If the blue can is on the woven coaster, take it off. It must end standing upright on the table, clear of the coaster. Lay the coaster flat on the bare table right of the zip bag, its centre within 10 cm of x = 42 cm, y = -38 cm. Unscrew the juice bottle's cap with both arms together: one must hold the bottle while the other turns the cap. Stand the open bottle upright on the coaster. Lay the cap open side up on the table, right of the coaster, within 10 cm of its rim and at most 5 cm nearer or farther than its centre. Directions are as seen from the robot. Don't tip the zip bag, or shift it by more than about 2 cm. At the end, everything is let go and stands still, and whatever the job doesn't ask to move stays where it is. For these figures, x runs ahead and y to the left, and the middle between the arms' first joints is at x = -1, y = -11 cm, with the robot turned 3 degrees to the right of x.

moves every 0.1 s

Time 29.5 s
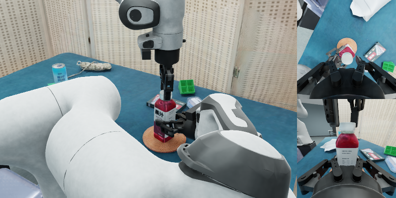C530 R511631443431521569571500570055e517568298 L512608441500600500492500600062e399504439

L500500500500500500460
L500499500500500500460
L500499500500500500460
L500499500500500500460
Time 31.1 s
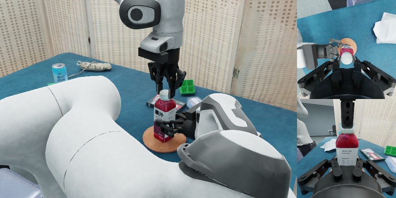C530 R511631443431521569571500570055e517568298 L512607441499600499426500567038e400503436

L500500501501460500490
L500501501501460500490
L500500502500461500490
L499499502500461500490
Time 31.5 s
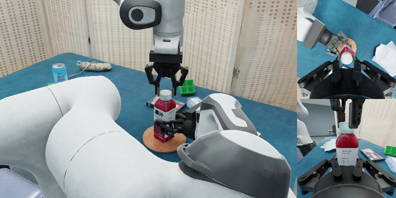C530 R511631443431521569571500570055e517568298 L512607441500600499400500505038e400503434

L499497502500460500490
L499496502501460500490
L499498501501462501490
L499500501501463501490
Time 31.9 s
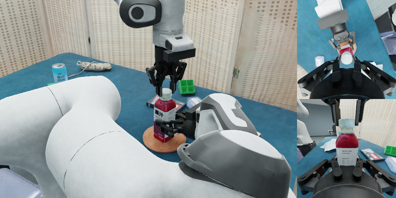C530 R511631443431521569571500570055e517568298 L512606441500600499415500448038e400502432

L499497502500469500490
L498493501500474500490
L498486501500478500490
L498483501500481501490
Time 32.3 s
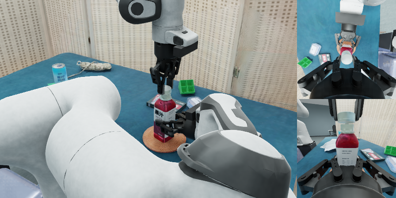C530 R511631443431521569571500570055e517568298 L512602441500600499440499420038e399501430

L500486501500486500490
L501492502500491500490
L500498501500496500490
hold
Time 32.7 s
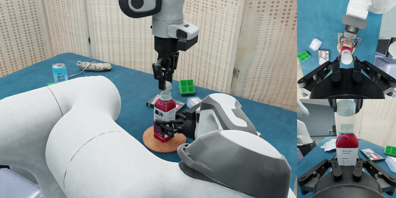C530 R511631443431521569571500570055e517568298 L512599441500600499450499414038e398500429

L501499502
L501499502
L501500502
hold
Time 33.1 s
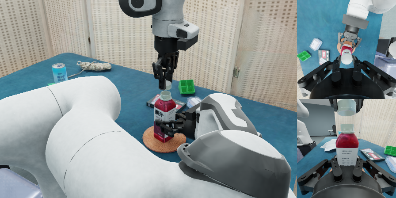C530 R511631443431521569571500570055e517568298 L512599441500600499449499414038e398500429

hold
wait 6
R501502499500500500530 L500496500499500498490
R501502499500500500530 L500492500498500495490
R501502499500500500530 L499484499494500490490
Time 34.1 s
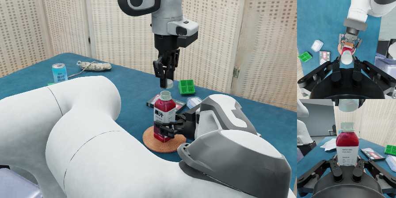C530 R511633442431521569571501570067e517568297 L513597441505600497449500414038e396499429

R502498500501500500522e496510496 L499480498491500486490
R506495496501500500514e493510493 L501481498490500483490
R510495491501501500505 L503486496490500481490
R520492479 L507492492489500481490
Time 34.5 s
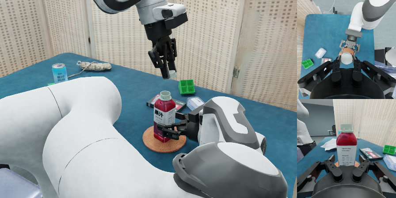C530 R514631440432521570572500570085e515570295 L515589440530594482450500414038e386494429

R526488473 L507494492488501481490
R532481470494499506500 L509496493489501481490
R532476473489499512500 L509496493489500481490
R529470483482498517500 L509497492489500481490
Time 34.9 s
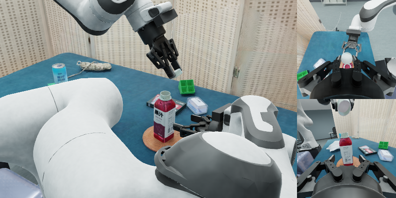C530 R526623428429521567570518569085e512562293 L519587438553578468449499414038e384493430

R525468490477498521500 L510496492489500480490
R521468494476498523500 L511497494489500480490
R521468495476499523500 L511498493489500481490
R520469493477499524500 L512496493489500481490
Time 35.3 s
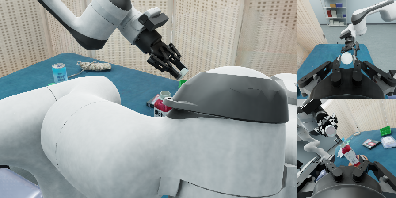C530 R535610425421518559555563555085e517549301 L524585435572554457449499414038e385494433

R520468493477499523500 L511495494490500480490
R518468496477499523500 L511495494490500480490
R516468497477499522500 L510496494489500481490
R509467499478498522500 L509497494489500482490
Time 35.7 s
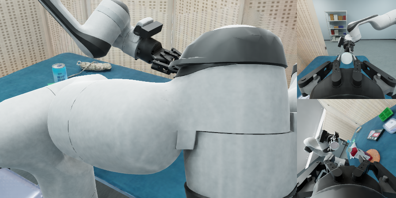C530 R542596423416509553527592527085e521541309 L529583432583525451449499414038e389497438

R505466500479499521500 L508497494490500483490
R499468502482499517500 L507497494492500486490
R496472503486500514500 L506497495494500489490
R495480503491500510500 L503497497496500492490
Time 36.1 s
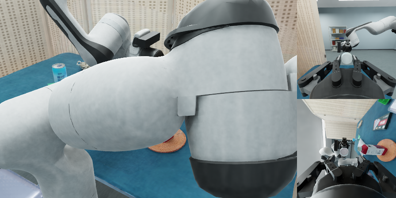C530 R541584424414502551504600503085e521535314 L532582431586503449449500414038e393501443

R495488503495500506500 L502498498498500495490
R497495501497500503500
R499497500
hold
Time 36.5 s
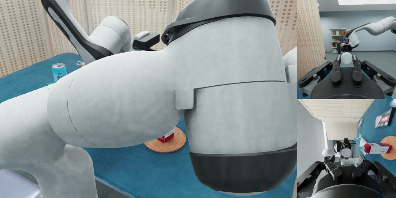C530 R540582425414500550500600500085e520534314 L532582430586500449449500414038e394502444

hold
hold
R495500504500500500471
R490500507500500500471
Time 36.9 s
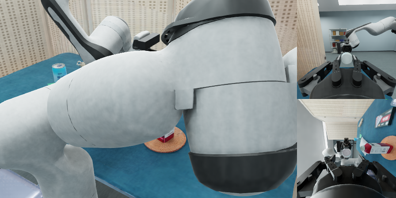C530 R539582425414500550499600500076e520533314 L532582430586500449449500414038e394502444

R484499512500500499476
R482499513500501499484
R486499510500501500494
R490499507
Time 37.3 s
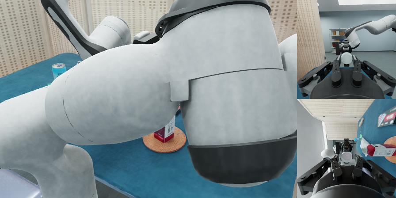C530 R533582430414500551500600499056e519531314 L532582430586500449449500414038e394502444

R497499503
hold
hold
hold
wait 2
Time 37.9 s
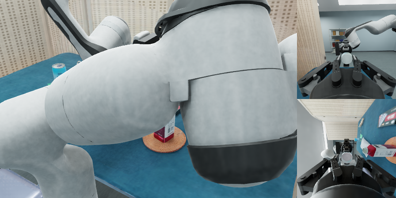C530 R532581430414500551499600500056e519531314 L532582430586500449449500414038e394502444

R500500500500500499460
R500500499500500500460
R500501499500500500460
R501501499500500500460
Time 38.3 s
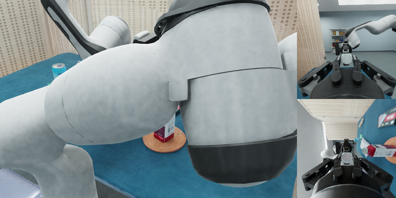C530 R533581430414500551500600500038e519531314 L532582430586500449449500414038e394502444

R500500499500500500461
R500500500500500500462
R500500500500500500462
hold
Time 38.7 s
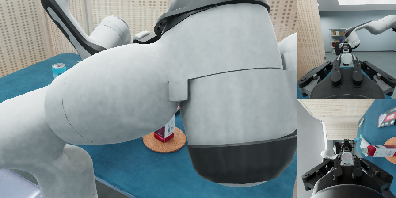C530 R533581430414500551500600500038e519531314 L532582430586500449449500414038e394502444

R501500499 L500500501500500500531
L500500501500500500531
L499500501500500500531
L499500500500500500524
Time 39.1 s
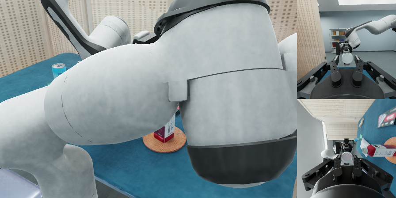C530 R533581430414500551500600500038e519531314 L532582431586500449449500414059e393501444

R507500496499499498490 L495500501499500500515
R513500493499499497490 L491499504500500500507
R524506487494500490490 L481497511
R530514483490500484490 L473496516
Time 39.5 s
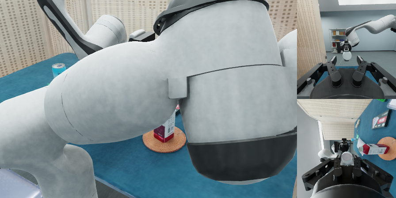C530 R538583427414507551506600496038e518530315 L529582432586500449449501414070e391500444

R523523487487500478490 L463495520
R512528493487499476490 L458494523
R501537500486500475490 L457493523
R499537500486500475490 L458494523
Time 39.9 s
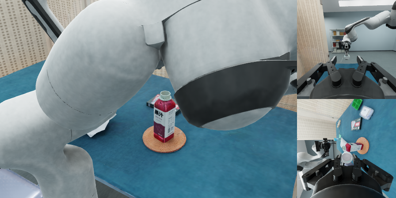C530 R545596423425550544544586475038e511516322 L511579443586500450450501414070e381494441

R499537499486500475490 L463495519
R499536499486501476490e472463527 L468496517
R500537500486501475490e470465531 L475496512
R500537499486500475490 L480497510
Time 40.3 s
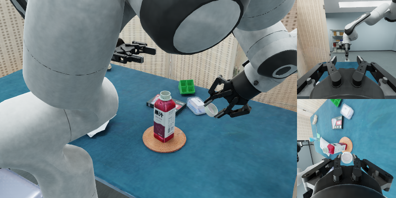C530 R546611422450581529570558459038e501502333 L498578450586500449449500414070e374491438

R500538500486500475490 L487498507
R500539499486501475490 L492498505
R499543499487501476490 L497499501
R498546501488500478490
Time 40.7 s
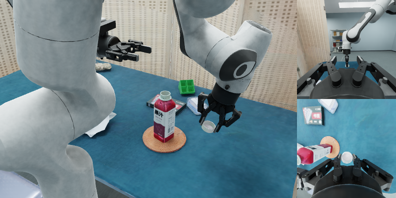C530 R545628422482598511585521451038e493495347 L496577452586500449449500414070e373490438

R498544502491500483490
R499541501493501487490
R500534501495501492490
R499531503497501495490
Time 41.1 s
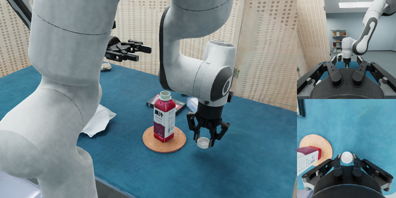C530 R543643423497600501586503450038e498498356 L495577452586500449449500414070e373490438

R500521503499500497490
R501513502
R501505501
R502501501
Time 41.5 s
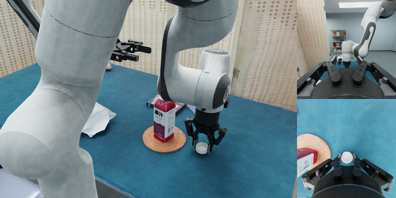C530 R543648424499600501587501450038e502501358 L495577452586500449449500414070e373490438

hold
hold
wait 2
R500502500
R500503500
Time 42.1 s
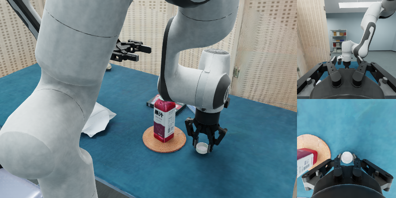C530 R543648424499600501587501450038e502501358 L495577452586500449449500414070e373490438

R500505500
R501505500
R501505501
R501504501
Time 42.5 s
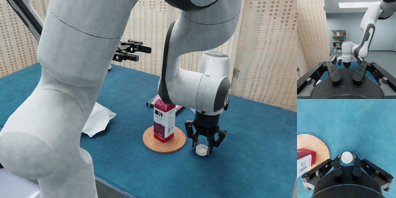C530 R543650424499600501587501450038e504502359 L495577452586500449449500414070e373490438

R500504501
R500504500
R500500500
hold
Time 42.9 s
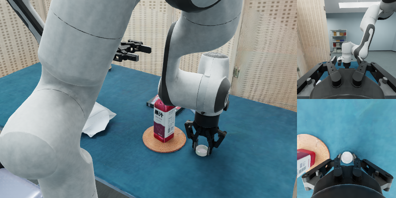C530 R544651424500600501587501450038e504502359 L495577452586500449449500414070e373490438

R500499500
R499498499
hold
R499498499500500500527
R499498499500500500527
R499498500500500500527
